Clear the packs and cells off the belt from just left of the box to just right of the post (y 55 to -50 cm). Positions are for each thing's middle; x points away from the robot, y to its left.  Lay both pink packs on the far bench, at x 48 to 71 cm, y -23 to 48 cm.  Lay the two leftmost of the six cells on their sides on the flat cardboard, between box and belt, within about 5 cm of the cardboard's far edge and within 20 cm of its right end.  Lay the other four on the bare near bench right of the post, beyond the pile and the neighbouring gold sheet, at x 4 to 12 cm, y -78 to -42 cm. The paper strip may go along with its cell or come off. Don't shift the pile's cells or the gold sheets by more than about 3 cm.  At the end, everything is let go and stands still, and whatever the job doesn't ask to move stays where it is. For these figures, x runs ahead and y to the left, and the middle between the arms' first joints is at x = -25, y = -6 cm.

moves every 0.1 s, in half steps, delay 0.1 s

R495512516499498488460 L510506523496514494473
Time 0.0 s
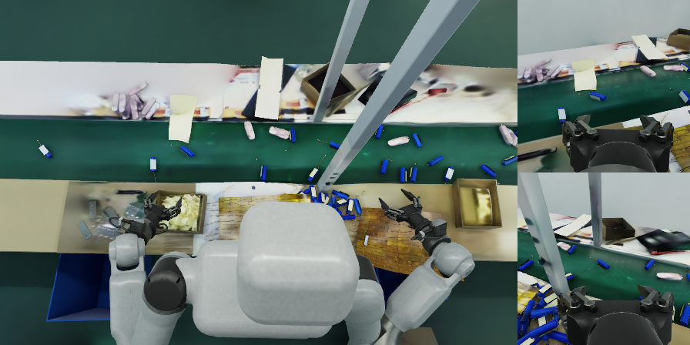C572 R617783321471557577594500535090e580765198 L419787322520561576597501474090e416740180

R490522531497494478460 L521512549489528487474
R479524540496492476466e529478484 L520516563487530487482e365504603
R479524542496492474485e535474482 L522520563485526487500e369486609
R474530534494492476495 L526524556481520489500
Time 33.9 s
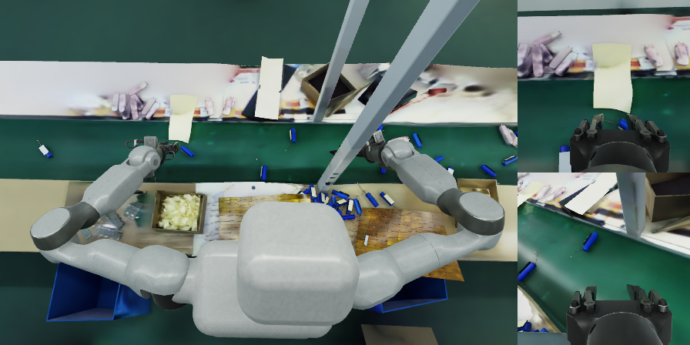C572 R577816378450579536580525554055e636700280 L407817384505581559600497495042e367713271

R432504539 L456506447494496502500
R436506536500502502500 L454506447494496502500
R434506536 L454508447494496502500
R434506534498500502500 L457508449494494500500
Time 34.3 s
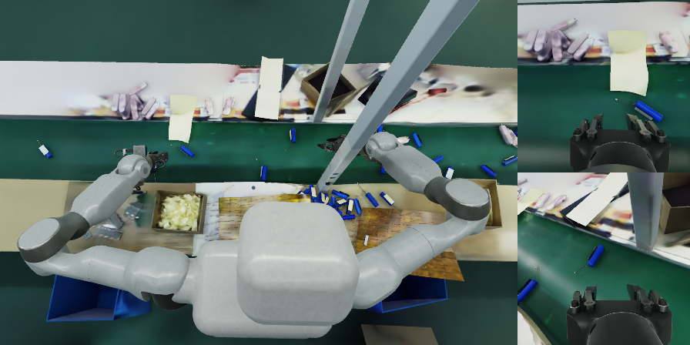C572 R565817386450578537581527552055e631702289 L397818373502583555600499498042e365708264

R457502523 L476506470
R463506520 L478506473496498500500
R467510522500502500500 L476508472496498502500
R459508521 L468510468496498502500
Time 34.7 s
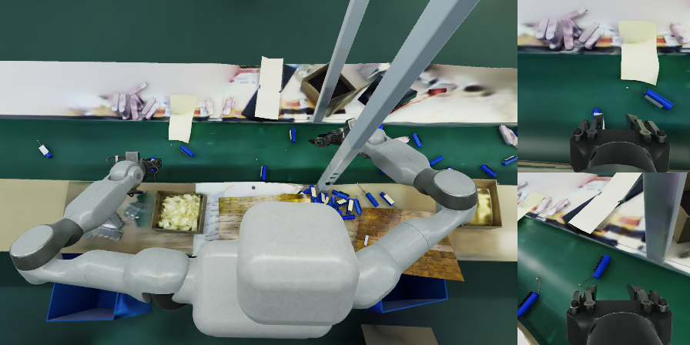C572 R556818391450578537581528551055e627704296 L390819366500585553600499501042e363705259

R475504512 L487506481
R481506509 L487508489498498500500
R485510511 L489512491
R481510511500500502500 L485514489498498502500
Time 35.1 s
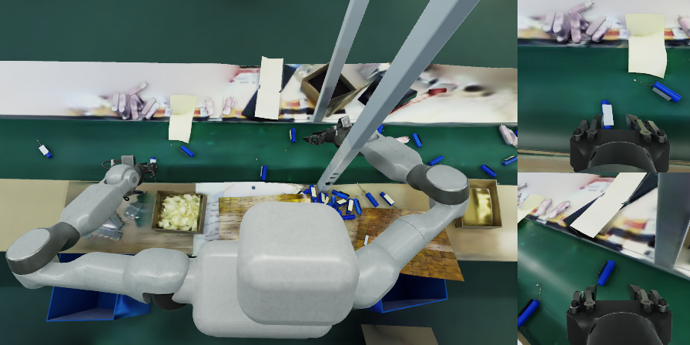C572 R551820394449578537581528551055e624706299 L387820362499586551600500502042e363704257

R485508511 L485512491
R488506507 L489510493
R488504507 L492508495498500500500
R490504507 L492508495
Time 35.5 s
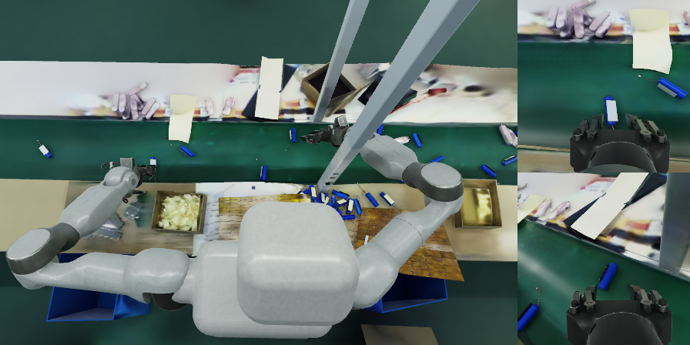C572 R549821395449578537581529551055e622707302 L385822361498586551600500503042e363704257

R490504507 L490506495
R490504507 L492506495498498500500
R494502504 L492506497
R496500504 L496504498
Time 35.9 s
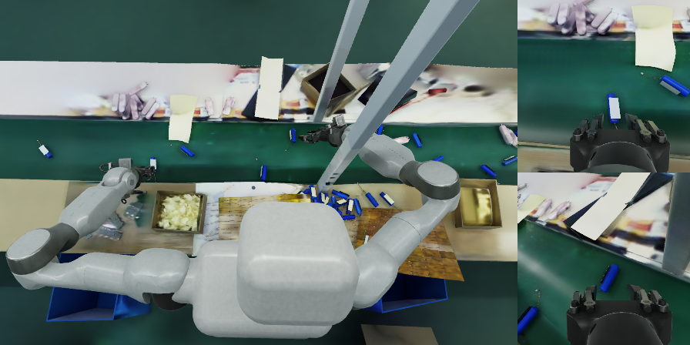C572 R547822396449578537581529551055e620708303 L383823360498587550600500504042e363704257

hold
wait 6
R483508517500502502500 L497510522504500500500
R464514534 L493522545506498500500
R454530535 L493538541
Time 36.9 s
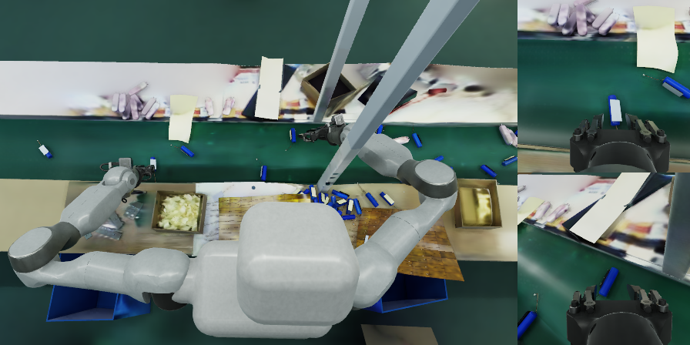C572 R545823399449577538581529550055e618709305 L383825363498586551600500504042e363705258

R456540529 L492546531504498500500
R469550510 L493548514
R480550499 L492544505
R490540495 L494532500
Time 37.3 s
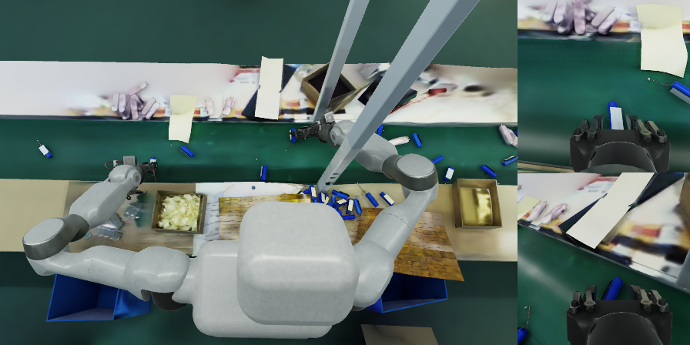C572 R538830404449577538581529550055e611715310 L382834368498585553600499505042e365711265

R494528496 L496522500
R496518496500500500472 L498510500500500500484
R498514496500500500472 L500502500500500500484
R500510498500500500463 L500500502500500500472
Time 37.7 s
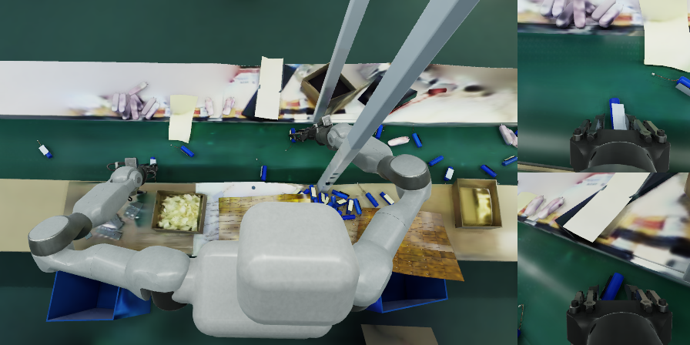C572 R537835404448577538581530550040e608718311 L382838368498585553600500505033e366713266

R502506498500500500477 L500500502500500500480
R502504498500498500485 L500500502500500500488
R502504496498498500485 L498498500500500500490
R502504498498500498485 L500498500500500500490
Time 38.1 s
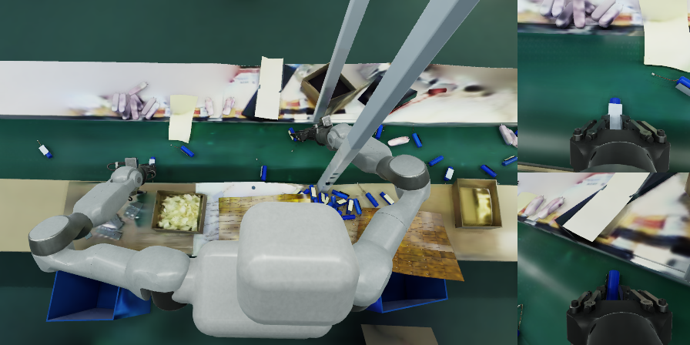C572 R537836404448576538581530551025e608718311 L382838368498585553600500505019e366713267

R502504496 L500498500500500500490
R502480496 L500480500
R502458496 L500462500
R502424504 L500434504
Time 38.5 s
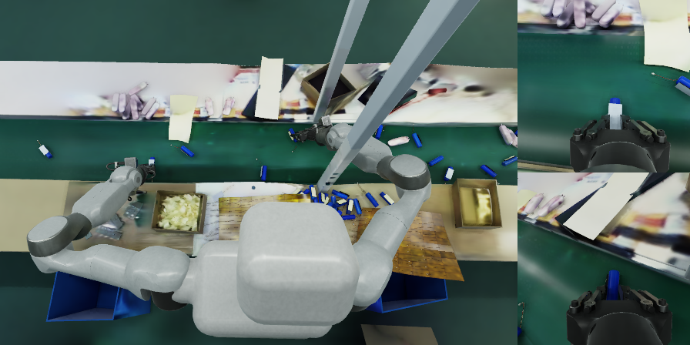C572 R537835403449578537581530550025e609717311 L381836368497585552600500505019e366712265

R503404510 L504416504
R501430510 L507442508
R501468510 L508480505
R502494502 L508500497
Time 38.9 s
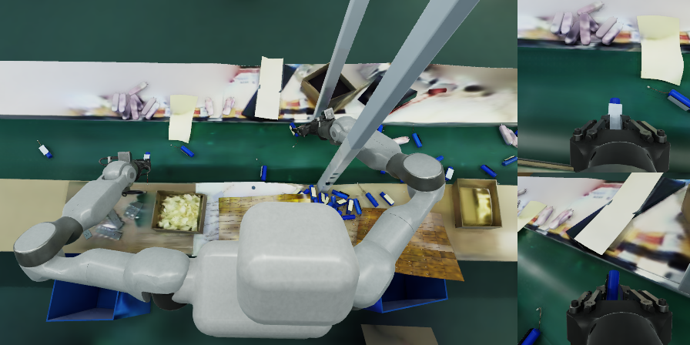C572 R537822404449577537581529551025e613710309 L381824368497585553600500505019e364707261

L504500498
hold
hold
hold
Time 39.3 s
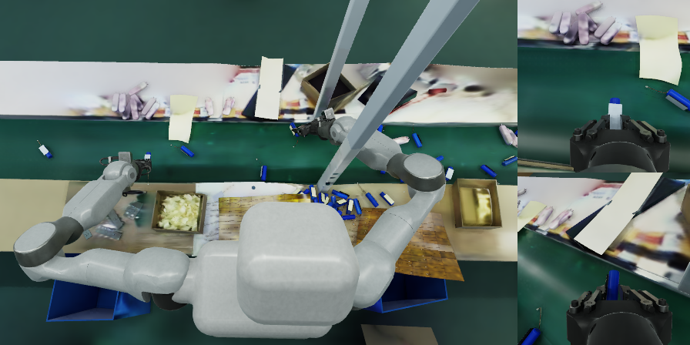C572 R537822404449577538581530550025e614710309 L382824368498585553600500505019e364706260

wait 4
R523496484 L505494490502514500490
R548492469502500500490 L509486479502530500490
R568492463 L504482474502534500490
R570492461502504498490 L508480475502534498490
R566490462 L511480477502534498490
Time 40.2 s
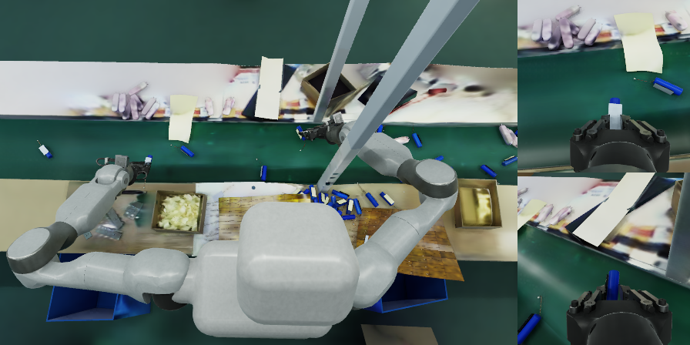C572 R546820398449577538581529550025e620708303 L384821363509584553599499484019e363703257

R566490462 L507480478502534498490
R568490461502504498490 L503480478502534498490
R568490463504504498490 L500482476502532500490
R568492461 L504482476502532500490
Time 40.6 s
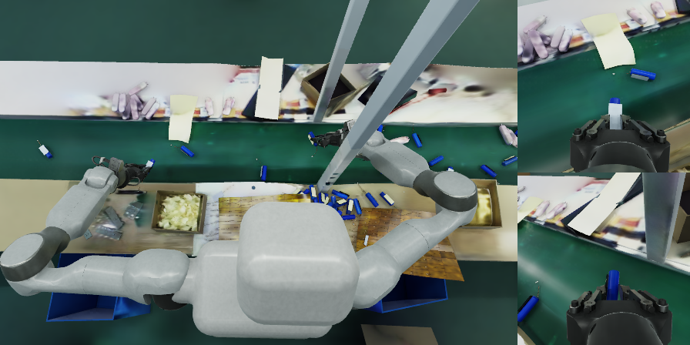C572 R558818390450577540582528549025e628704293 L386817358524584549591498459019e362700253

R568492461502504498490 L506482476500534498490
R568492463502506498490 L505482478502534498490
R566492462 L503480478502534500490
R568494461502504498490 L508486471502534500490
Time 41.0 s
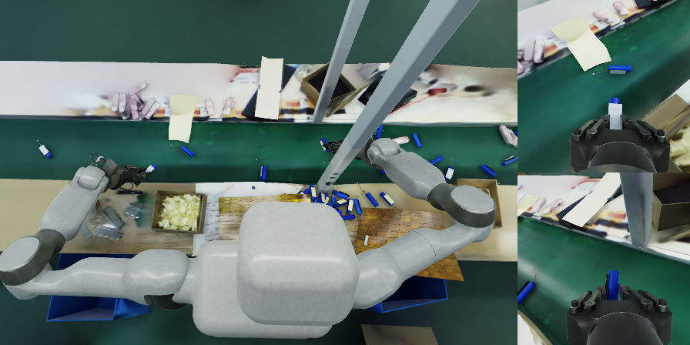C572 R570816382451577541583527548025e635702282 L389814351537583541577496436019e362699251

R568494461 L514490471502532500490
R563494460502504498490 L512500471500532502490
R568496461502504496490 L513504479502534504490
R566496462502504496490 L509502489502534504490
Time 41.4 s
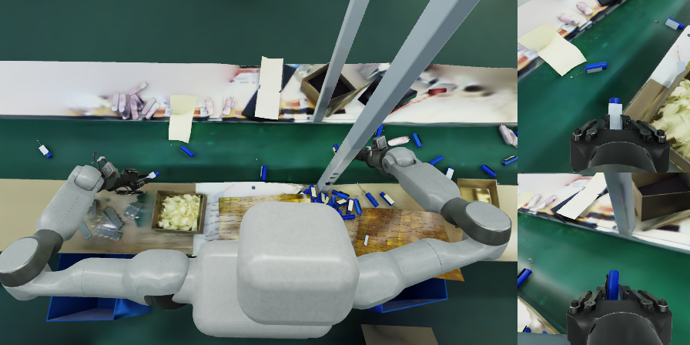C572 R583815374453577543585525547025e639700271 L392814344546584530559497419020e362699251

R566498462502506498490 L508500493500534502490
R565502460502506498490 L504498500500534502490
R567506459502506496490 L502498502502534502490
R565506460504508494490 L502498502502534500490
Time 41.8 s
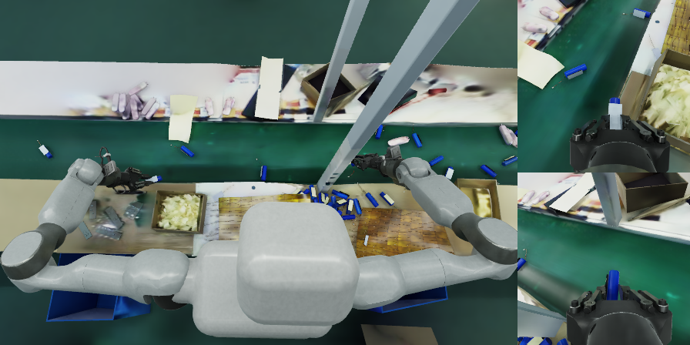C572 R595815366456578545587523544025e642699261 L394814342551584517536498407020e363702255

R563508460504508494490 L500500500500534500490
R563508458502508494490 L502504500502534502490
R565506458501508492490 L502508500502534502490e508532524
R563504456501510492490 L504530496500524502490e509536521
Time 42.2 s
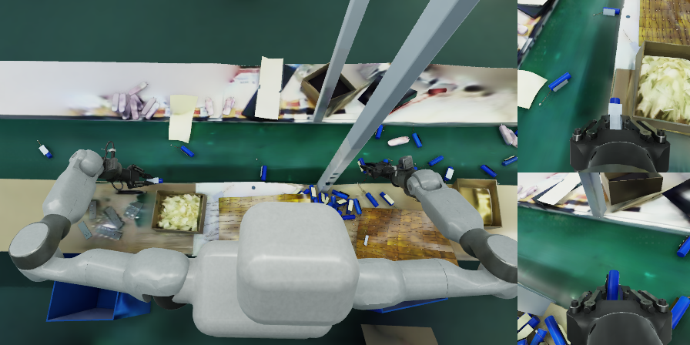C572 R608816358462579549590518540025e643698250 L395815340553585504510499401020e364706261

R565502456501510492490 L508550495502512500490
R563502458501508492490 L507558487500510500490
R563500458501508492490 L503548492
R561498458501510492490 L500538496
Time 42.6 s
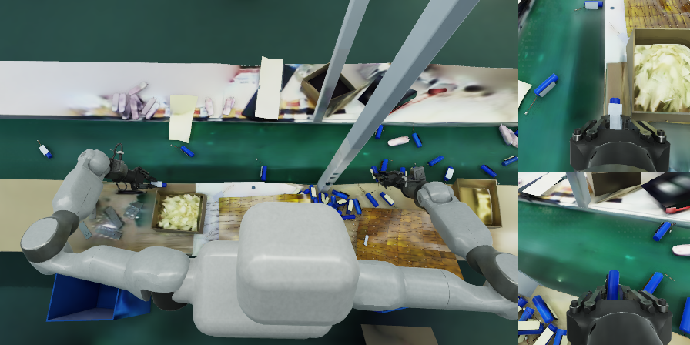C572 R620817350470580551593512535025e643697240 L397824339553585499499499400020e365711265

R563496458501510492490 L496526498
R563498456501508492490 L498520498
R563502456499508492490 L500510500
R563504456499510492490 L498506500
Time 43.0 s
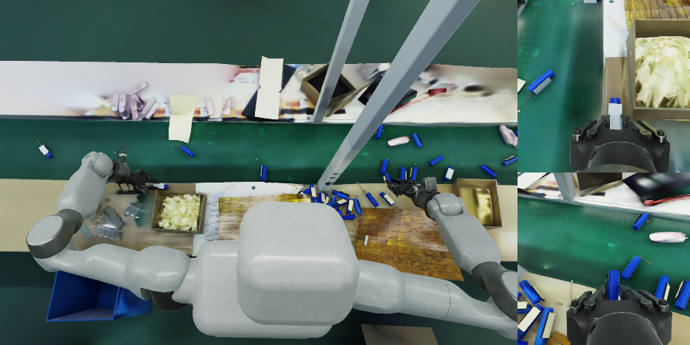C572 R632816342477581553595507530025e642696230 L397828339553585499499499400020e366714267

R563510458501508492490 L498502502500500500514
R565518458501508490490 L500502500500500500510
R542516469498506494490 L500502500500500500507
R525526478
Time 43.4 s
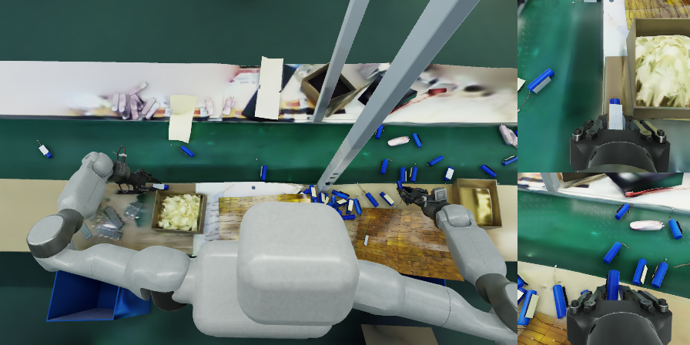C572 R643818334484582555597502525025e641695225 L396829339553585499500499400029e366714267

R521536487
R519542483
R511528489
R506524494
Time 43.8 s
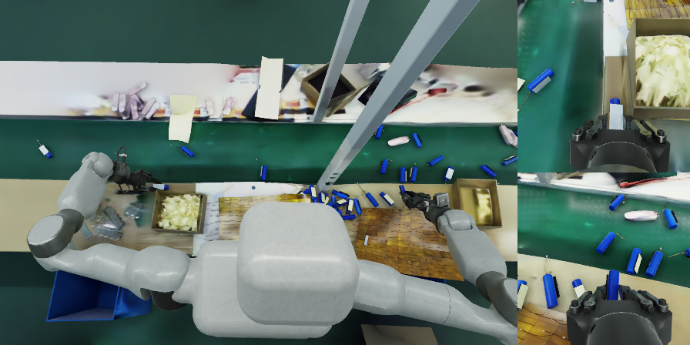C572 R647823331485582555597502524025e642695227 L396829339553585499500499400029e366714267

R504524498
R504524496
R504518498
R504516498
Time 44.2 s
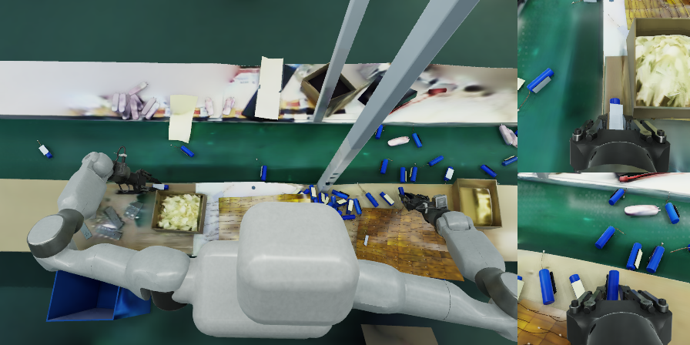C572 R648827331485582555597502524024e642695230 L396829339553585499500499400029e366714267

R502514498
R502514498
R504514500
R504512500
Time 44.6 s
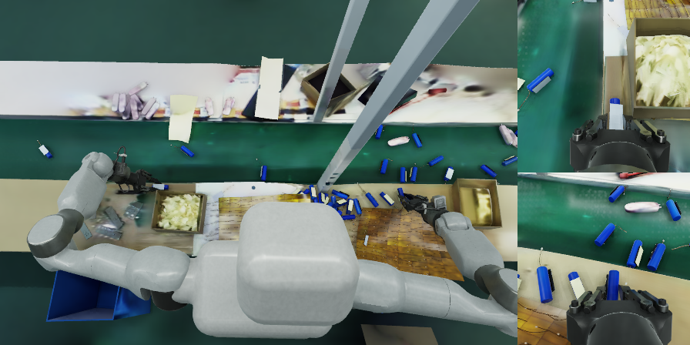C572 R648829331485582555597502524024e643696232 L396829339553585499499499400029e366714267

R502508498500500498514
R502504498500500498510
R500504498500500498508
hold
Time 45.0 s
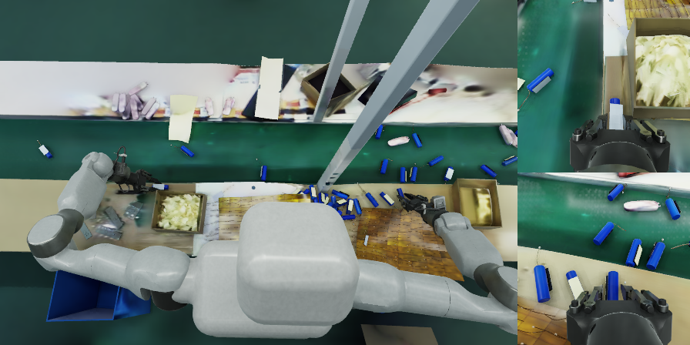C572 R648830331486582555597501523033e643696233 L396829339553585499499499400029e366714267

hold
hold
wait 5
R498470494 L496472502
R495442488 L490446507
